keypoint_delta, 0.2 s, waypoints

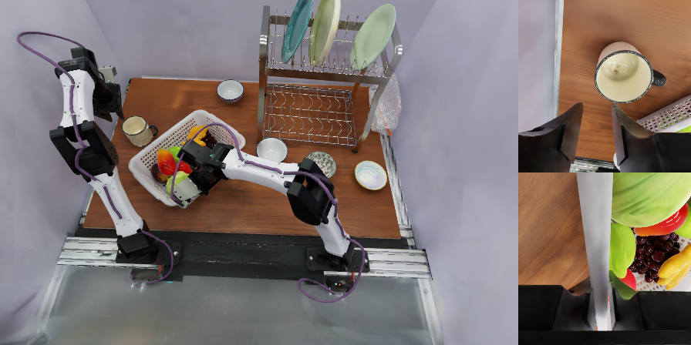R -147 814 408, -33 93 18, -69 -37 62, 12. L -487 761 611, -9 94 31, 98 4 18, 35. Camera 916, 2 89 46, 100 -2 0

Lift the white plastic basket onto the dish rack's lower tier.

R494477504478489519496495504 L502491496500500502500500502
